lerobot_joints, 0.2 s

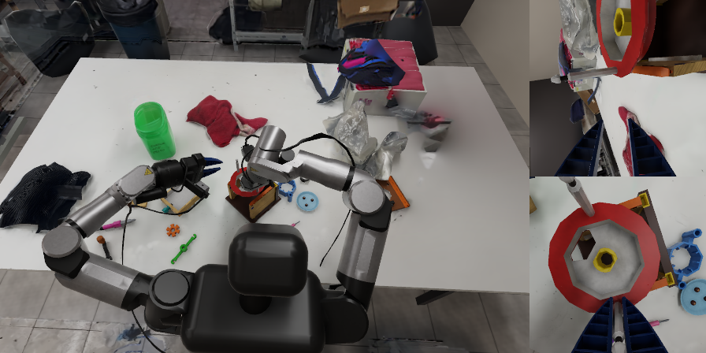R joints -126 -45 80 -86 69 -83 134, 398 23 180, 24 14 -96, 48 -88 0, 10. L joints 96 121 102 -107 -22 -26 62, 483 169 186, 54 -73 -43, -27 33 -90, 27. Camera -130 -32 1051, 55 3 -83, 5 -100 0
{"right_j1.pos": -126.3, "right_j2.pos": -44.7, "right_j3.pos": 79.7, "right_j4.pos": -85.6, "right_j5.pos": 68.7, "right_j6.pos": -82.9, "right_j7.pos": 133.6, "right_grip.pos": 9, "left_j1.pos": 96.1, "left_j2.pos": 121.4, "left_j3.pos": 102.2, "left_j4.pos": -107.0, "left_j5.pos": -22.4, "left_j6.pos": -25.9, "left_j7.pos": 62.5, "left_grip.pos": 26}

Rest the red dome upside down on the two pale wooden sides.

{"right_j1.pos": -125.8, "right_j2.pos": -44.9, "right_j3.pos": 79.9, "right_j4.pos": -86.3, "right_j5.pos": 69.1, "right_j6.pos": -82.4, "right_j7.pos": 133.9, "right_grip.pos": 0, "left_j1.pos": 96.1, "left_j2.pos": 121.4, "left_j3.pos": 102.2, "left_j4.pos": -107.0, "left_j5.pos": -22.4, "left_j6.pos": -25.9, "left_j7.pos": 62.5, "left_grip.pos": 27}
